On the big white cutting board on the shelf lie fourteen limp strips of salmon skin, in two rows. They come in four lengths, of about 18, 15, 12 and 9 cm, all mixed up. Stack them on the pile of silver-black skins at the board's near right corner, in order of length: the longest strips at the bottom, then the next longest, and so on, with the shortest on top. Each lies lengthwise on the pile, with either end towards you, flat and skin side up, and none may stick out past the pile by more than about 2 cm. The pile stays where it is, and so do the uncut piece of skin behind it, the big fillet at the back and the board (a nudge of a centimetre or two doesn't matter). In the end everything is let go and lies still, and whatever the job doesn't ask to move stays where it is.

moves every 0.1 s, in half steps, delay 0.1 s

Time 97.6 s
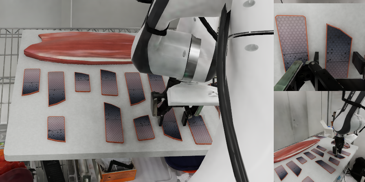C540 R546678429499600498401499485062e538527353

R496502493
R498498494
R498498494
R498498494
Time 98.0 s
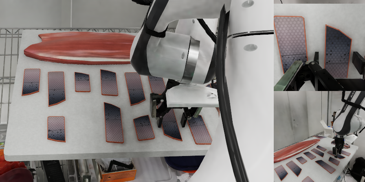C540 R545679429499600498401499486062e538527353

R496498493
R499496493
R501494494
R502494496
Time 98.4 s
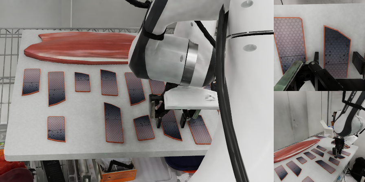C540 R545680429500600500401500487062e538527353

R502494496
R502494496
R502494499
R503494500
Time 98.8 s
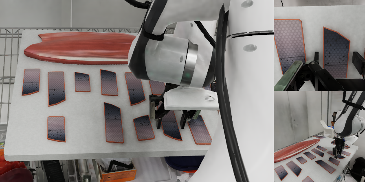C540 R545679428500600500401500487062e538527353

hold
hold
hold
hold
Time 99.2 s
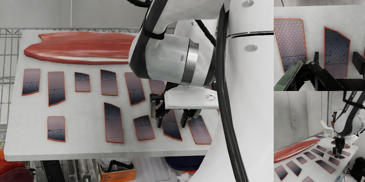C540 R545679428500600501401500487062e537526353

hold
R497504500497498500460
R497506500497496500460
R497506500497496500460
R498504501497496500460
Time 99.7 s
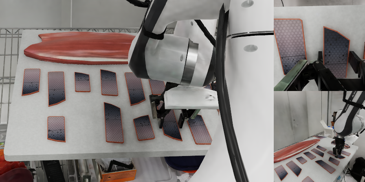C540 R545679428500600500401500487048e537526353

R501504502497498500460
R501504502497498500460
R501488502497498500460
R501472502
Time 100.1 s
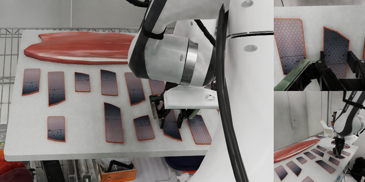C540 R545679428500600500401500487044e537526352

R501442502
R501416504
R516396513
R531388516
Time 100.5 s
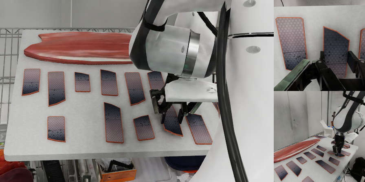C540 R544673429499600499401499487044e537523350

R554410525
R572436534
R567466535
R575484542502500499490
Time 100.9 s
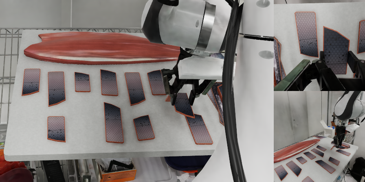C540 R551659432499600499401499487044e539517345

R579492549
R569498550
R574502556
R577504563
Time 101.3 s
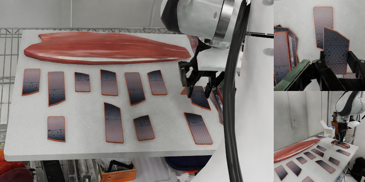C540 R561656436499600500401499488044e543518345

R568506558
R575506563500500497490
R580508564
R571510558
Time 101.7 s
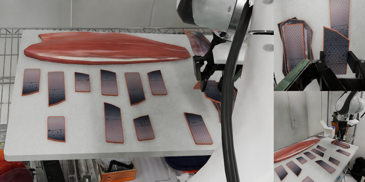C540 R571654443500600500401499489044e547522349

R576512562
R580516564500500500490
R571516558
R573532561
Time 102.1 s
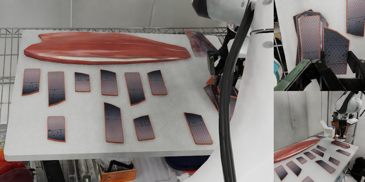C540 R580654448500600499401500490044e550526352

R575546563
R556546553
R538550528
R521552504
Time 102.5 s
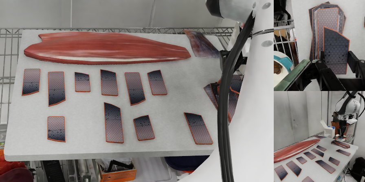C540 R589657453501600499401500490044e554533356

R509554492
R507554489
R506550492506500501490
R505548496507500502490
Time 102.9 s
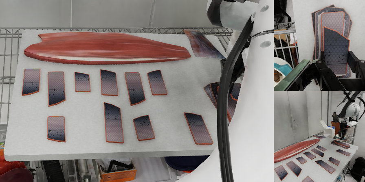C540 R591663451501600497401500489044e555536358

R503542500507500502490
R502538506507502502490
R504536507507502502490
R502534509507502502490
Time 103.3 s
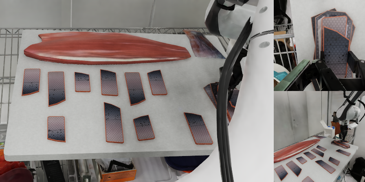C540 R591668449501600496401501489044e555537358

R502534509507500502490
R502534509507500502490
R502530509508500504490
R502524512508500504490
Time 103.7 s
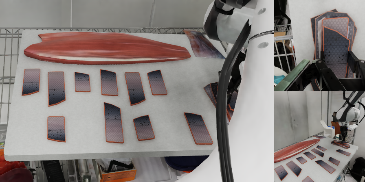C540 R591670449501600496401501489044e555538359

R502518512508502504490
R502516512507502502490
R502514512507502502490
R502514512507500502490
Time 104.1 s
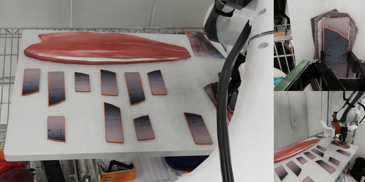C540 R591671449501600497401501489044e556539359

R502514509505500503490
R501510504
R501506502
hold
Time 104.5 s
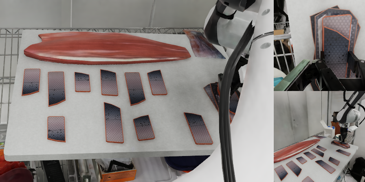C540 R592673450500600499401500490044e557540359

hold
hold
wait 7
R501496502500500500520
R501496502500500500520
